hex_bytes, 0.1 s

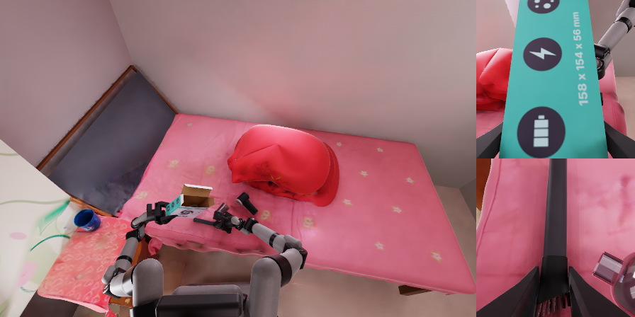R -96 1202 467, -75 65 12, 16 0 99, 26. L -298 1037 476, 97 -17 17, 19 14 -97, 56. Camera 1214, 2 79 62, 100 -2 0

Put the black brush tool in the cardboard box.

8117EF7D4800800800C5B8008008008008008006BC
